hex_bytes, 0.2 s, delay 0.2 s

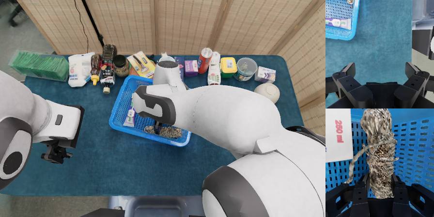R -20 804 228, -11 91 -40, -22 -42 -88, 34. L -263 529 117, -1 100 0, -7 0 -100, 85. Camera 843, 0 93 37, 100 0 0

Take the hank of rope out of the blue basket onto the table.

7F58C6624800800800FF1800800800800800800003
